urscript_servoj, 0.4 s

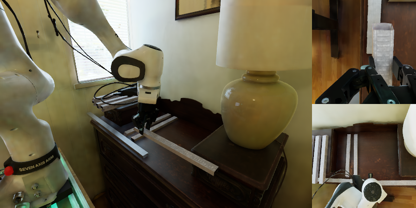R joints -40 -10 22 -156 19 141 54, 365 -99 124, -2 17 -99, 100 4 -2, 33. Camera 5 -563 463, 64 69 -35, 73 -68 -1
servoj([-0.6937, -0.1666, 0.3773, -2.7155, 0.3400, 2.4614, 0.9464])
rq_move(161)

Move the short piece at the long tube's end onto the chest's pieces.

servoj([-0.4599, -0.4100, 0.5016, -2.7122, 0.4290, 2.2443, 0.9349])
rq_move(255)
